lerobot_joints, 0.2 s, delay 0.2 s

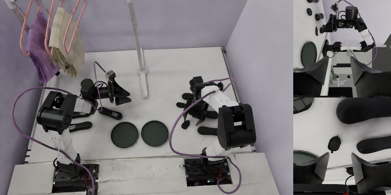R joints 6 90 54 -54 0 30, 220 -263 51, 0 1 -100, -41 -91 0, 55. L joints -14 113 45 69 71 -91, 312 51 167, 8 -100 1, 0 1 100, 55. Camera -166 -26 967, 50 -1 -86, -5 -100 -1
{"right_j1.pos": 5.7, "right_j2.pos": 90.0, "right_j3.pos": 54.0, "right_j4.pos": -54.5, "right_j5.pos": -0.3, "right_j6.pos": 30.5, "right_grip.pos": 63, "left_j1.pos": -13.8, "left_j2.pos": 113.0, "left_j3.pos": 44.7, "left_j4.pos": 69.0, "left_j5.pos": 71.4, "left_j6.pos": -91.0, "left_grip.pos": 64}

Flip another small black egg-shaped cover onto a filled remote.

{"right_j1.pos": 7.8, "right_j2.pos": 87.8, "right_j3.pos": 51.2, "right_j4.pos": -51.7, "right_j5.pos": 1.9, "right_j6.pos": 51.7, "right_grip.pos": 64, "left_j1.pos": -13.8, "left_j2.pos": 113.0, "left_j3.pos": 44.7, "left_j4.pos": 69.0, "left_j5.pos": 71.4, "left_j6.pos": -91.0, "left_grip.pos": 64}
